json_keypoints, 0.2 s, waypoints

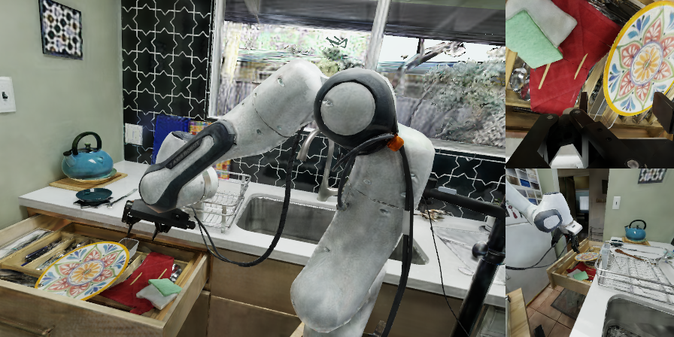R 543 107 70, 40 10 -91, 54 78 32, 66. Camera -115 481 504, 58 -77 -27, -77 -63 11
{"arm": {"points": [495.3, 94.9, 179.8, 520.2, 73.3, 56.6, 566.7, 140.0, 84.3]}}

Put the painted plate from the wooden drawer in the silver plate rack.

{"arm": {"points": [512.8, 113.3, 101.6, 550.4, 103.8, -19.7, 602.8, 156.7, 22.6]}}
